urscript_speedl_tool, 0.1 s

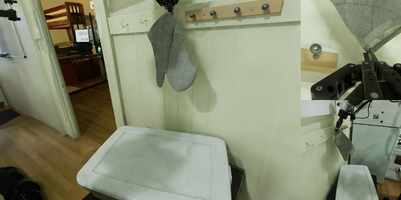R 89 -61 765, 17 92 35, -91 1 42, 7. Camera 191, -3 39 92, 100 7 0

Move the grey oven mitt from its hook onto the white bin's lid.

speedl(in_tool([0.022, 0.001, -0.003, 0.00, 0.00, 0.00]), a=5)
rq_move(255)
